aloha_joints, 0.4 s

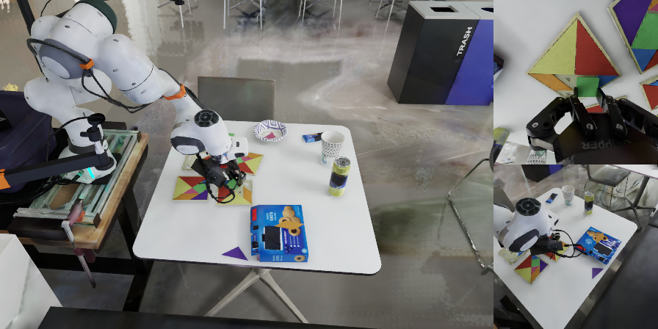R joints -55 33 41 -137 -18 170 -53, 532 -33 28, 21 25 -94, -77 64 0, 41. Camera 650 -979 920, -6 76 -65, 100 8 0
[-0.958, 0.580, 0.717, -2.397, -0.309, 2.966, -0.930, 0.46]

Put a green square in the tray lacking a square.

[-0.949, 0.587, 0.708, -2.384, -0.308, 2.970, -0.930, 0.44]
